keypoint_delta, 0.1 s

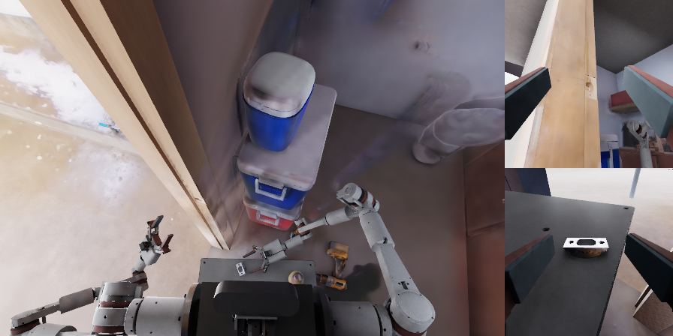R -47 1303 156, -89 29 -37, -38 0 92, 69. L -310 865 227, 54 -76 36, 55 0 -83, 69. Camera 1716, -2 89 46, 100 2 0

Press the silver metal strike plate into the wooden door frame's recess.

R479516486501499497499500506 L500500500503500496498500504
